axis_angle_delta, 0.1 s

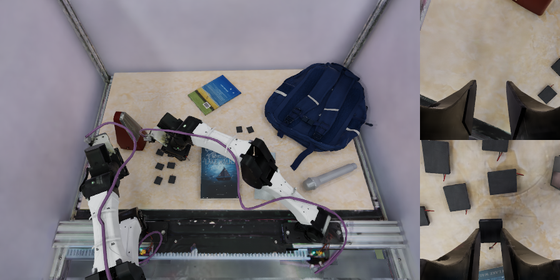R 293 176 37, 10 39 -92, 97 -24 0, 22. L 193 386 129, 62 29 -73, 42 -91 0, 36. Camera -156 21 970, 49 3 -87, 1 -100 -3

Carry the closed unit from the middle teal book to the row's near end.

right position: -0.6 -0.6 -2.4; rotation: -0.92 0.37 -0.11 4.1; gripper: 1.1
left position: 0.0 0.0 0.0; gripper: 3.6
